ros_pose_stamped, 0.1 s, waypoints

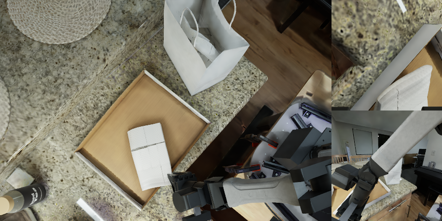R 344 365 88, 34 34 -87, 57 66 48, 21. Camera 422 309 1066, 8 -11 -99, -78 -63 0
pose: {position: {x: 0.3442, y: 0.3649, z: 0.0883}, orientation: {x: 0.342, y: 0.905, z: 0.229, w: 0.103}}
gripper: {position: 0.0209}

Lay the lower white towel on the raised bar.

pose: {position: {x: 0.3465, y: 0.3679, z: 0.0819}, orientation: {x: 0.352, y: 0.905, z: 0.220, w: 0.096}}
gripper: {position: 0.0116}
